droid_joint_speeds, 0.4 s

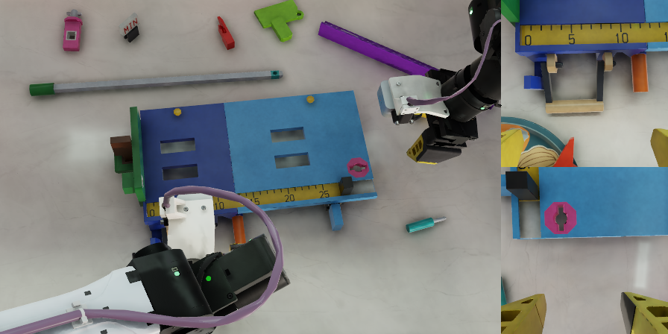R joints -3 119 101 -75 -24 -100, 390 -262 96, -4 41 -91, 99 10 0, 50. L joints -65 95 64 -45 -28 -66, 215 36 87, 51 2 -86, 7 -100 2, 87. Camera 3 2 859, 40 -5 -91, -3 -100 4

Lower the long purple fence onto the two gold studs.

[0.00, 0.00, 0.00, 0.00, -0.01, 0.00, 0.47, 0.00, 0.00, -0.01, 0.01, 0.00, -0.01, 0.06]
